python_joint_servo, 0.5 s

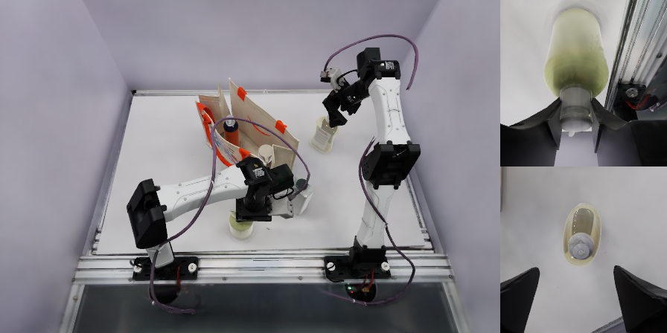R joints -1 128 141 -85 -24 -51, 463 -264 208, 27 41 -87, 82 -58 -1, 84. L joints -66 98 87 -79 -1 23, 130 61 150, 0 1 -100, -100 -1 0, 29. Camera -168 39 961, 50 0 -87, -1 -100 0
right.servo_j([-0.010, 2.228, 2.463, -1.481, -0.417, -0.892])
right.gripper.move(0.084)
left.servo_j([-1.156, 1.711, 1.511, -1.385, -0.014, 0.407])
left.gripper.move(0.029)

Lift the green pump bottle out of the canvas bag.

left.servo_j([-1.155, 1.699, 1.502, -1.377, -0.008, 0.418])
left.gripper.move(0.056)
